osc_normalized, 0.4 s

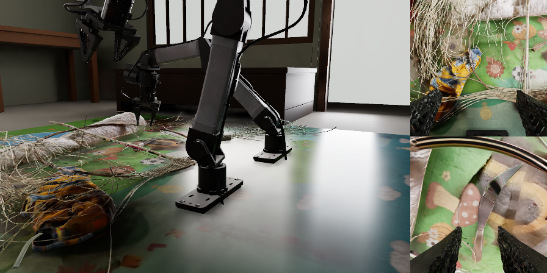R 497 -143 83, 15 3 -99, -82 -55 -14, 48. L 273 257 313, 49 -1 -87, 0 -100 1, 94. Camera -342 826 277, 50 -85 -19, -86 -51 0

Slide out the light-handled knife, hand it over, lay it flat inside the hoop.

[0.042, 0.025, -0.046, 0.013, 0.019, -0.055, -0.01, 0.000, 0.000, 0.000, 0.000, 0.000, 0.000, -1.00]
